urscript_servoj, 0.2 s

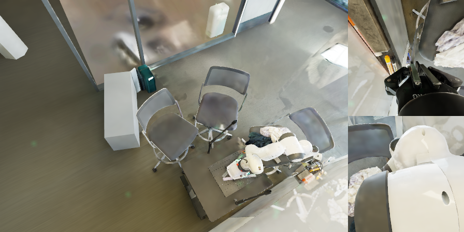R joints -20 18 -1 -131 -20 171 6, 587 -208 143, 33 -18 -93, 17 98 -13, 14. Camera -826 -131 1980, 20 44 -87, 91 -42 0
servoj([-0.3436, 0.3214, -0.0227, -2.2797, -0.3493, 2.9881, 0.1078])
rq_move(213)

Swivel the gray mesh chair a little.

servoj([-0.3834, 0.4301, 0.0458, -2.1285, -0.2994, 2.9199, 0.0351])
rq_move(212)
